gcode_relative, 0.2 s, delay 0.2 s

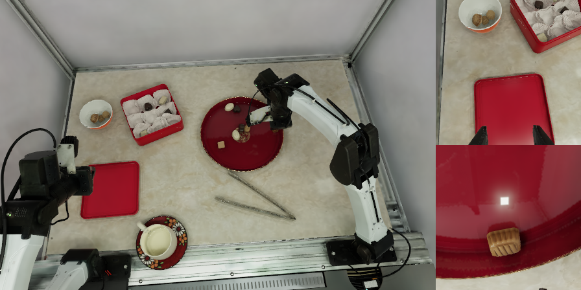R 434 -198 74, 14 -16 -98, 99 5 14, 41. L 246 386 207, 62 -3 -79, -6 -100 0, 36. Camera -10 37 927, 40 -2 -92, -6 -100 0

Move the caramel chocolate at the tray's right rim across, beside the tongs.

T1 G91 G1 X1.7 Y0.6 Z-9.4 A0.0 B0.0 C0.0 S42.3
T2 G91 G1 X0.0 Y0.0 Z0.0 A0.0 B0.0 C0.0 S36.0
